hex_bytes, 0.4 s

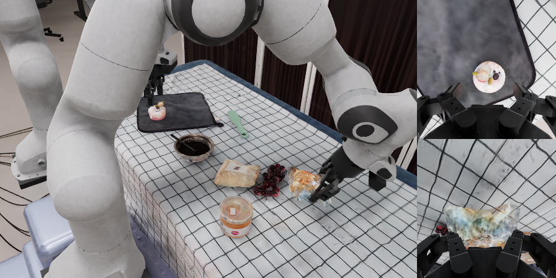R 276 609 627, -41 89 20, -38 3 -93, 59. L -202 618 1125, -1 100 0, -25 0 -97, 85. Camera 701, 0 58 81, 100 0 0

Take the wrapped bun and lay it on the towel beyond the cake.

50E5B894A8DE8029854E5ABE8E466E7A99009A1000
